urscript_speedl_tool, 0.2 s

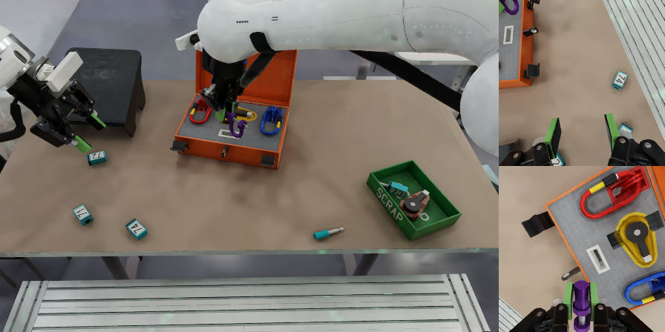R -47 559 656, -9 100 -1, 63 6 77, 17. L -304 534 545, 57 81 -11, -20 1 -98, 53. Camera 713, 1 75 66, 100 -2 0

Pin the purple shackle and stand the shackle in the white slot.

speedl(in_tool([0.061, 0.016, 0.037, -0.08, -0.10, -0.70]), a=5) # right
rq_move(254) # right
speedl(in_tool([0.007, -0.005, 0.009, 0.00, 0.00, 0.00]), a=5) # left
rq_move(87) # left
